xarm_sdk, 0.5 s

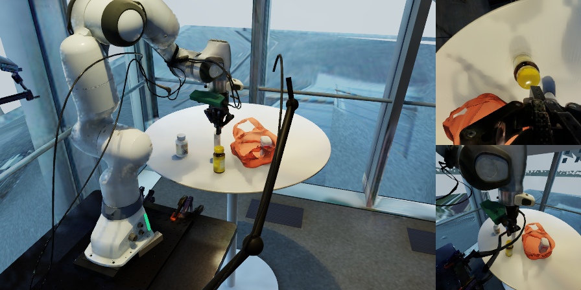R 427 -163 186, 0 0 -100, 27 96 0, 0. Camera -706 -585 782, 82 31 -48, 35 -94 -1
arm.set_servo_cartesian([427.4, -163.2, 185.9, 179.8, -0.2, 164.5])
arm.set_gripper_position(0)

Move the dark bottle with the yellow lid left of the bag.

arm.set_servo_cartesian([430.1, -162.8, 170.2, 180.3, 0.2, 164.0])
arm.set_gripper_position(426)
